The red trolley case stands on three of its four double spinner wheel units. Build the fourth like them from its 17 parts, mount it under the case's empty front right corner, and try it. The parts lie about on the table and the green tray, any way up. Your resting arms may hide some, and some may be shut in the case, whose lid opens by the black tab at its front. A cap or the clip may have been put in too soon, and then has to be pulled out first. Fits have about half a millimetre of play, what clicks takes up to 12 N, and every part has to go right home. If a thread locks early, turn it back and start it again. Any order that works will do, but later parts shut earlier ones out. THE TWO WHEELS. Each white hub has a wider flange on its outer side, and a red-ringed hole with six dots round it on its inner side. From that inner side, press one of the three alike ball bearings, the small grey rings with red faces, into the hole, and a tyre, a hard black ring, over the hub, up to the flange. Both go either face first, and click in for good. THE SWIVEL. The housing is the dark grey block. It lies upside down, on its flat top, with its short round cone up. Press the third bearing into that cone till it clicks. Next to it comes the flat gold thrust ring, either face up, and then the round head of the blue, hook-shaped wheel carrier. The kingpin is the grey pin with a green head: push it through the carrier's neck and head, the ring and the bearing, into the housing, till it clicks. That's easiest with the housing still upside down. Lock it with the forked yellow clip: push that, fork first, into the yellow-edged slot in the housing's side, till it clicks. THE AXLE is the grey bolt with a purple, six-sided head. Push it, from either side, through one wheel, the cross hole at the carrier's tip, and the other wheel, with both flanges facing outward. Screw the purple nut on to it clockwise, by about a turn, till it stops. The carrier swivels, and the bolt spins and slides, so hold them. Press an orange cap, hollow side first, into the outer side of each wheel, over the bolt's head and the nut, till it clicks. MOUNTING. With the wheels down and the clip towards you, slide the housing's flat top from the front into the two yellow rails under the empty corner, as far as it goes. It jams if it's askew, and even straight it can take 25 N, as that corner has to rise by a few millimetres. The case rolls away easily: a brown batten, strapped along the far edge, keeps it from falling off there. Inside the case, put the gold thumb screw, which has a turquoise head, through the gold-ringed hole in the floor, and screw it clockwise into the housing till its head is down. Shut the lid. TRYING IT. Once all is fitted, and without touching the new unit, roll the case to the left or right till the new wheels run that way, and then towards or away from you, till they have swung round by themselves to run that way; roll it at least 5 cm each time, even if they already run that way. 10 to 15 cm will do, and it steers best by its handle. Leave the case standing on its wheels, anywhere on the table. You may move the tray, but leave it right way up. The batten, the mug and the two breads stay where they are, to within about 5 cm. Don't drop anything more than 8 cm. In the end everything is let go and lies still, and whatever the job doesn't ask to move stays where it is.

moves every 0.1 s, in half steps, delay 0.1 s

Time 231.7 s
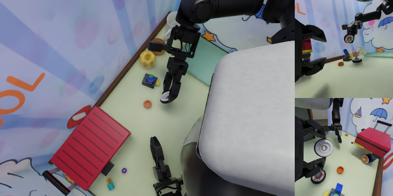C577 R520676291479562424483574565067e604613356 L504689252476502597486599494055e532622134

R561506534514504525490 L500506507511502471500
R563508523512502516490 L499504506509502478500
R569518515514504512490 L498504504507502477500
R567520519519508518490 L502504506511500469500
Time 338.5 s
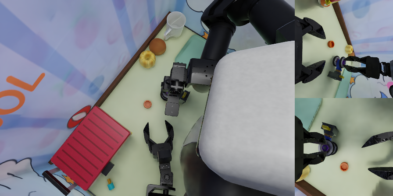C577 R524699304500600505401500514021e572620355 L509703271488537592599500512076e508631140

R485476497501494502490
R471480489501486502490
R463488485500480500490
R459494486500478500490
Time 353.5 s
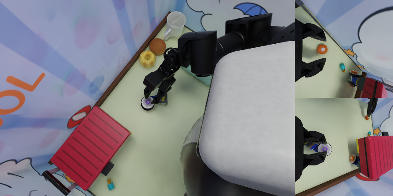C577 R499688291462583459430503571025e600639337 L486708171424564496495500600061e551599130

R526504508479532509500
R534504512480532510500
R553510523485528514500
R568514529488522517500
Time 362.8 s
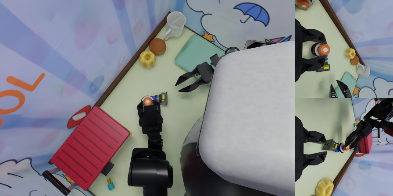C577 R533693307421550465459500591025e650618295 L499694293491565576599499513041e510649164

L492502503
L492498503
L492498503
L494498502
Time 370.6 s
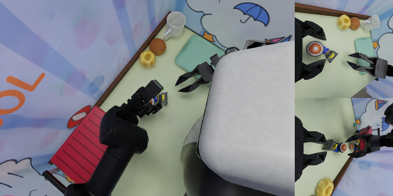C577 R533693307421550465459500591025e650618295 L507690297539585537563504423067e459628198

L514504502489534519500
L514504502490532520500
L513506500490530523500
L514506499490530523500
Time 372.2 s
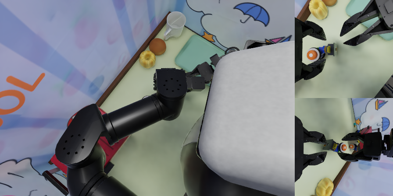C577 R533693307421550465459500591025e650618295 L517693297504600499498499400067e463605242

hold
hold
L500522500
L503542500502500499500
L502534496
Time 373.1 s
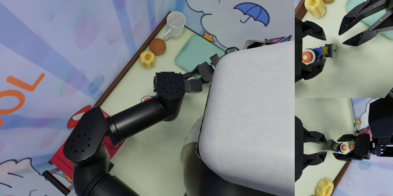C577 R533693307421550465459500591025e650618295 L517702298504600500498500400067e464611241

L500522497
L499522498
L499514498
L500512500
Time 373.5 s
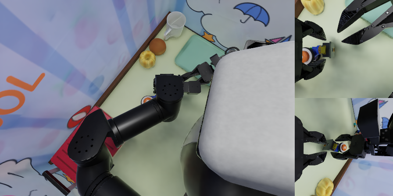C577 R533693307421550465459500591025e650618295 L517705297504600500498500400067e465614240

L500514500e506524488
L502516499e506528485
L502518496
L499510498
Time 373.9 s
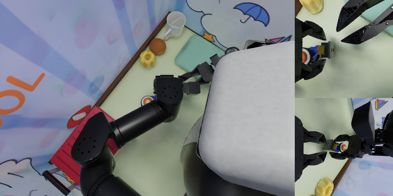C577 R533693307421550465459500591025e650618295 L517708298504600500498500400067e466617239

L497504500499498498470
L499502498499498498470
L499502498500498500476
L499502498500500500487
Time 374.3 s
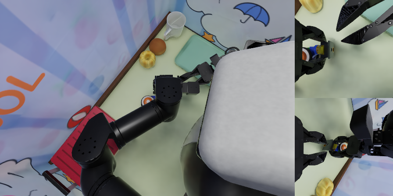C577 R533693307421550465459500591025e650618295 L517708298504600500499500400052e466618238

L499502498500500500487
L499502498500500500487
hold
hold
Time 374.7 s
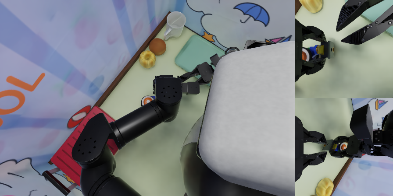C577 R533693307421550465459500591025e650618295 L517708298504600500498500400052e466618238

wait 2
L500472497502494496490
L499442496502490493490
L501432502504492492490
L501448504510484487490
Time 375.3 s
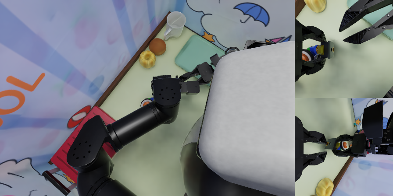C577 R533693307421550465459500591025e650618295 L517701296508600500504500400052e463618234

L502464499514472482490
L501474492513468477490
L506478491513470475490
L502482493515468476490e503554415
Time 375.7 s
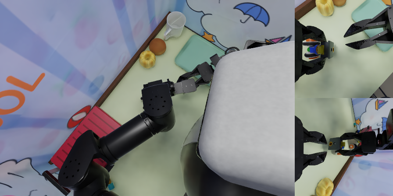C577 R533693307421550465459500591025e650618295 L517696295520597512525507403052e461623222

L504482495515468476490
L505482494515470476490
L501482494515468476490
L500482493515468476490
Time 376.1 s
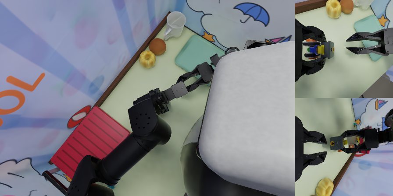C577 R533693307421550465459500591025e650618295 L517695293530592525544510411052e463631208

L502482493515468476490
L501482494515468476490
L501482494515468476490
L498482494516468478490
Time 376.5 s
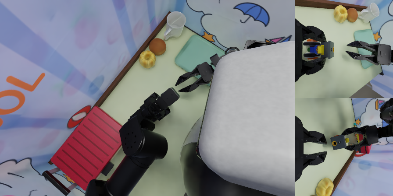C577 R533693307421550465459500591025e650618295 L517693291536584540565508424052e471640190

L500482493516468478490
L498482491516468478490
L498482491516468478490
L494482489516468478490
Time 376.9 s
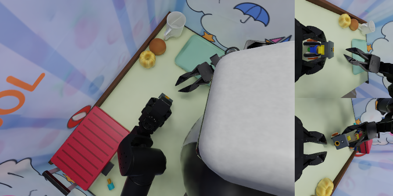C577 R533693307421550465459500591025e650618295 L516691289537572559583503444052e485644171

L494482489516468478490
L490484487515466481490
L492484486515466481490
L492484483518468481490
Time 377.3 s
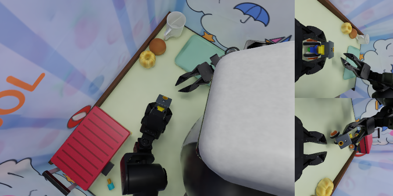C577 R533693307421550465459500591025e650618295 L515689286532562572592496462052e499643158

L491484482517466482490
L489490476515466483490
L490490477518466484490
L489490476517464487490
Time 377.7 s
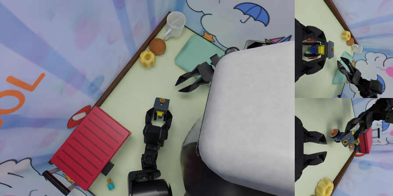C577 R533693307421550465459500591025e650618295 L513686282518548586598487486052e516636144

L488494471516464488490
L486492465518464494490
L481496462518462497490
L480502455515464503490
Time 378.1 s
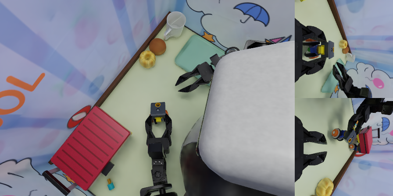C577 R533693307421550465459500591025e650618295 L510686275497537593598483510052e530628138

L475502451514464509490
R485500474495496506540 L478502454513468510490
R470502448491490512540 L480502460510474510490
R463504435491488514535 L479500466510476510490
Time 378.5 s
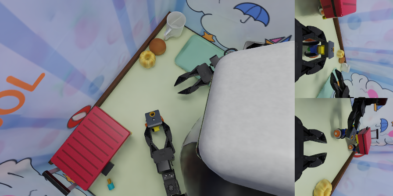C577 R531693304420547462457500590043e649619295 L506687267476529593595488529052e540622136

R463502435491488514517 L477498467510476513490
R463504435490488513507 L479500466510476513490
R461502436491488514500 L479500466511478511490
R461502436491488514500 L479500466511478511490
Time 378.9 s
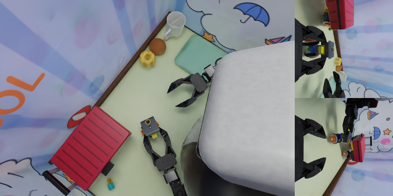C577 R523693291420536453450501586069e645627295 L503688259459521589590493543052e547622139

R463504435490488513500 L476500465510476513490e539514531
R461502436493488513500 L476498465510476513490e534516532
R461502436493486513500 L476498465510476513490
R461502436491486514500 L476498468510476513490
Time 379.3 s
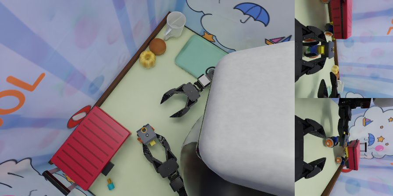C577 R516694278421526444442501582069e638634294 L499689251444512582582497557052e553624144

R466502443493490513500 L478498471509478511490
R478502461493494508500 L484496482506486508490e494520515
R491502484 L481494479507484510490e488524514
R496502498 L483492478511484511490
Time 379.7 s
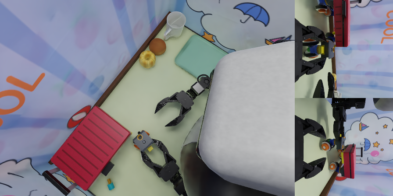C577 R511694269423517438437500578069e631641293 L495690245432505573573499568052e555628149

L483496478510484510490
L484496482507486510490
L488494491505490506490e484516505
L488496497504492505490e476516501
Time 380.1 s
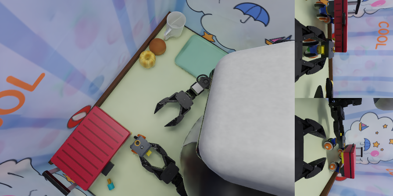C577 R510694269423517438437500578069e631641293 L493690240424498565565500576052e554633153

L490496500505496506490
L490496500506496505490
L487496500505494504490
L486494498505494504490
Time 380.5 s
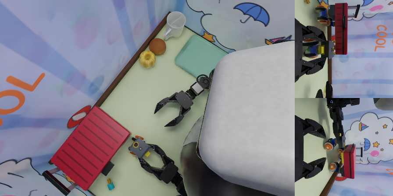C577 R510694268423517438437500578069e631641293 L491691239422495562562500578052e551636154

L486496498505494506490e478516504
L488496497504494505490e473516501
L492494503
L498494504
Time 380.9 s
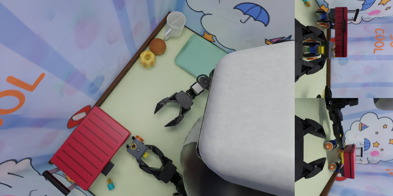C577 R510694268423517438437500578069e631641293 L490692238420493559560501580052e549638155

L495494504
L495494504
L495494504
L497494502
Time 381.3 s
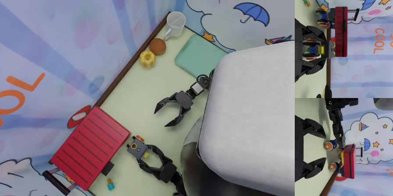C577 R510694268423517438437500578069e631641293 L490691238420493559560501580052e549638155

L497494502
L498494501
L498496501
hold
